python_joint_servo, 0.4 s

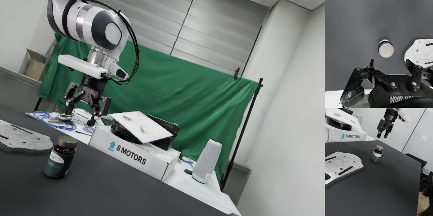R joints -5 23 3 -117 -1 140 0, 598 -23 179, 0 0 -100, 4 100 0, 88. Camera 82 -362 327, 98 21 -2, 20 -90 38
arm.servo_j([-0.084, 0.394, 0.048, -2.036, -0.020, 2.438, 0.003])
arm.gripper.move(0.088)

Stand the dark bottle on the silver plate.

arm.servo_j([-0.084, 0.468, 0.045, -2.080, -0.026, 2.555, 0.007])
